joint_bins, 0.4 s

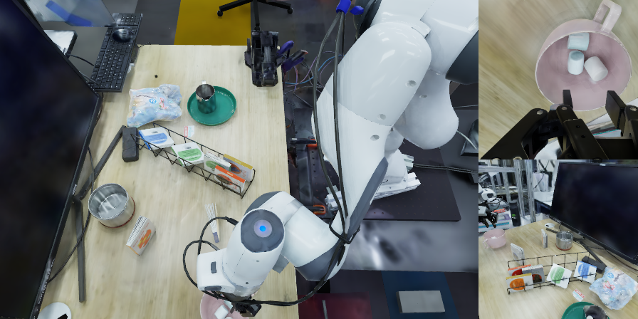R joints 37 12 9 -136 -4 164 -3, 397 414 150, 17 18 -97, -77 64 -2, 41. Camera 367 506 972, 2 -50 -87, -100 -3 0

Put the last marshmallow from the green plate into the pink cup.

127 128 129 128 127 128 129 118
